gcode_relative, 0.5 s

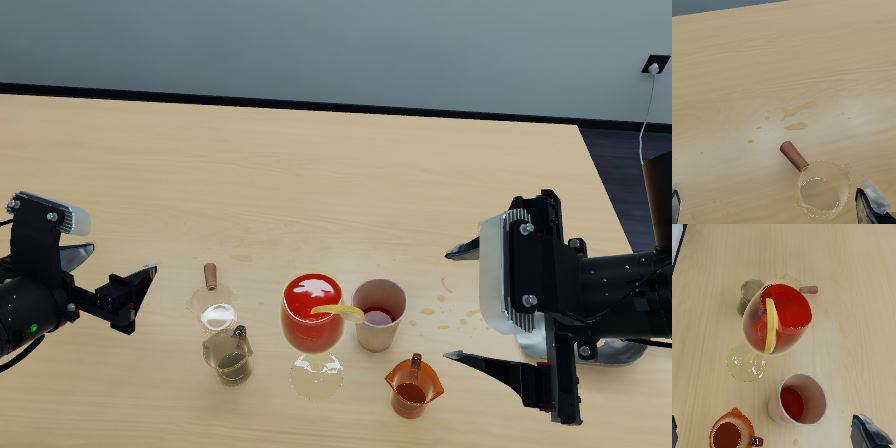R 192 -144 272, 23 79 -57, 93 -1 36, 87. L 266 222 193, 86 -26 -43, -28 -96 1, 87. Camera -30 -55 605, 68 6 -74, 9 -100 0

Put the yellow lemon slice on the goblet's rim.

M2
